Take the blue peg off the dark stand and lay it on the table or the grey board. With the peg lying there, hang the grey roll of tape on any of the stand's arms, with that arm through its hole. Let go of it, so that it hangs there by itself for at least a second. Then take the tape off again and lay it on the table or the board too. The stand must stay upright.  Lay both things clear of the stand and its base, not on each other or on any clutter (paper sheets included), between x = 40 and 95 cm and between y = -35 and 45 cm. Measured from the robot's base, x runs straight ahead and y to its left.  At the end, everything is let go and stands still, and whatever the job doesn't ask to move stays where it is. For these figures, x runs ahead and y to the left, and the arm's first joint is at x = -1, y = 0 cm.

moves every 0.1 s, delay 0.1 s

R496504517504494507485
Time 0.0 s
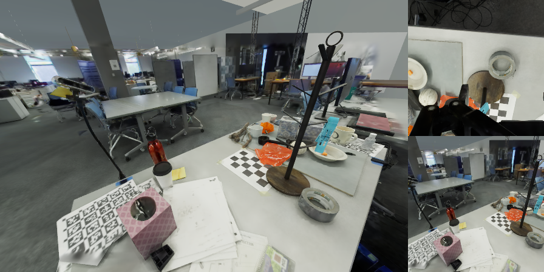C528 R621525303500599516425511435087e682443191

R492508534508488514485
R489513548511483520488
R488517554511481523500
R486518558512483524500
R484518562514485525500
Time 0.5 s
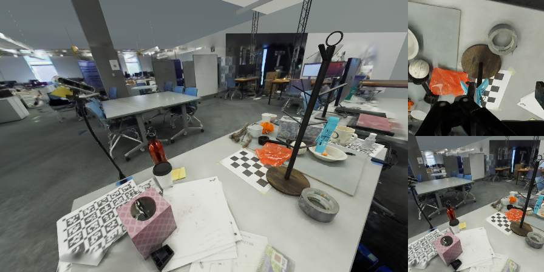C528 R618528317479594526433505426072e685442197

R482518566515488526500
R483518567516490526500
R488514551512494518500
R494507533508496509500
R496498518504498504500
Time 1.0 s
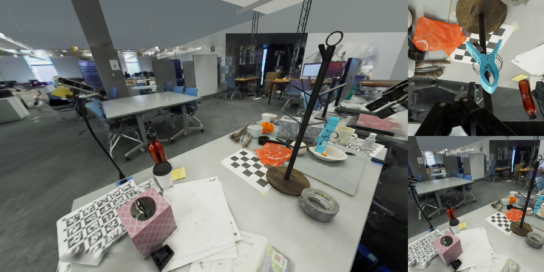C528 R613535337448578535443498418072e690442216

R497493511503498502500
R499493508503499501500
R500495507
R500495506
R499496505
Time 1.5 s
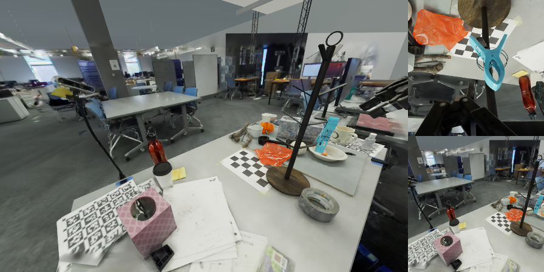C528 R612535340446576536444500417072e691442220

R499498504
R500499502
hold
hold
hold
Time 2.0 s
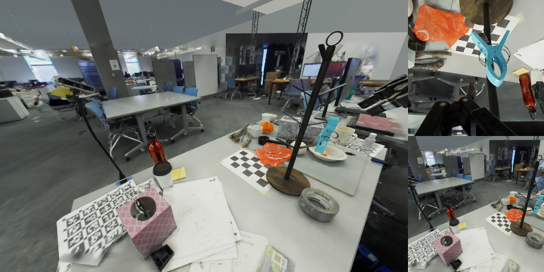C528 R612534341445575537444500417072e691442221

R492512506499501500490
R483524511499502500490
R477533516500502500493
R475537518
R479531517
R483524515
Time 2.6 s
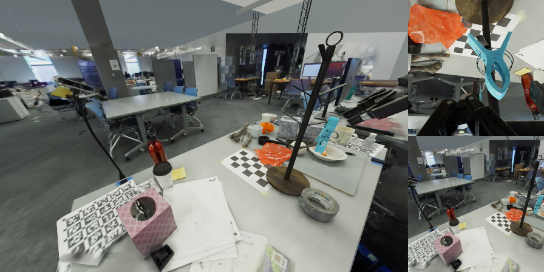C528 R605543344445574537443499418062e687442230

R489514513
R492509510
R496504506500500500486
R498501503500500500486
R499500501500500500490
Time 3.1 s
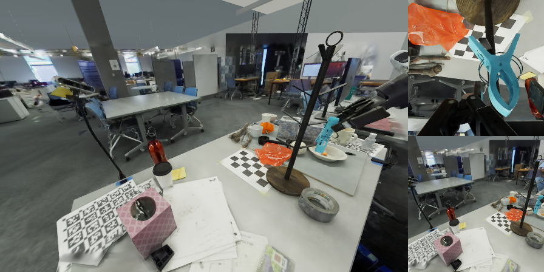C528 R601548348446575538443500418054e682443239

hold
R500501500499500500460
R500500500499500500460
R500501500499500500460
R499501499499500500463
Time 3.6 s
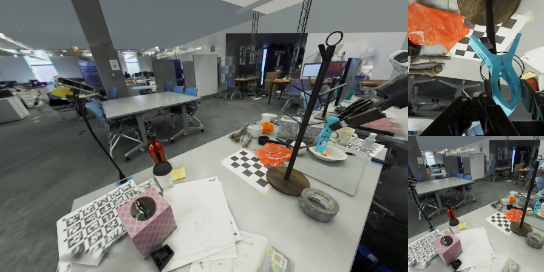C528 R602548348446575538443500418036e682443239

R501495497499500500467
R503488496499500500467
R513482488499500500467
R523478481
R534478473
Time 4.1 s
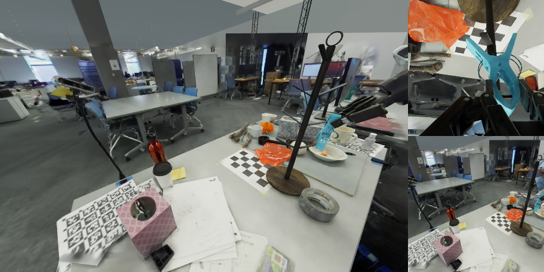C528 R602545348446575538443501418034e682442235

R539479466
R530483471
R517485476
R506489482500500503490
R499493485
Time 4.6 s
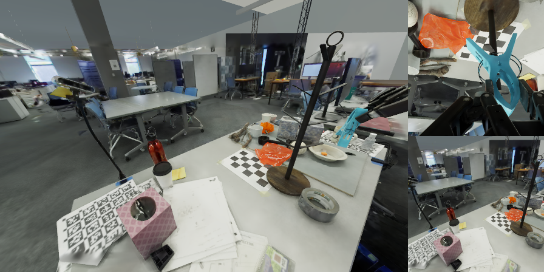C528 R613540342448576538442501419034e687441223

R498496487
R499496489
R501496491
R502496494
R502497497
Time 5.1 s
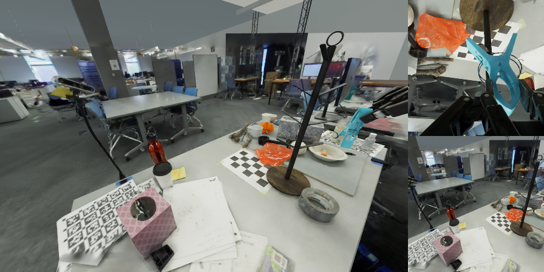C528 R613539339447576538442500418034e690442221

hold
hold
hold
R500502502
R500502502
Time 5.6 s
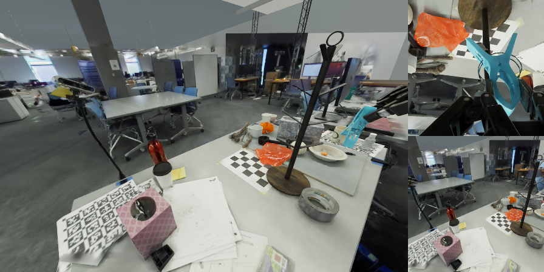C528 R613538338446575538442500418034e692442220

R500502502
R500502502
R500502502
R500502502
R500502502
R500502502
R499501502
R499500502
R499499502
R499498503
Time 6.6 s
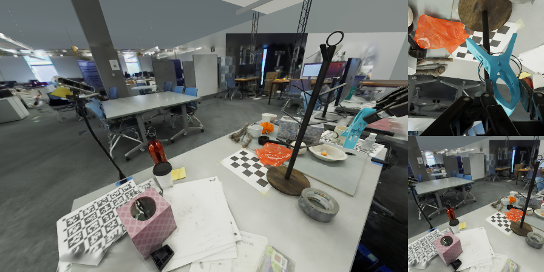C528 R613539338447576538442500418034e691442220

R500498503
R500498503
R500499502
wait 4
R486514488494500493490
R472528476488500485490
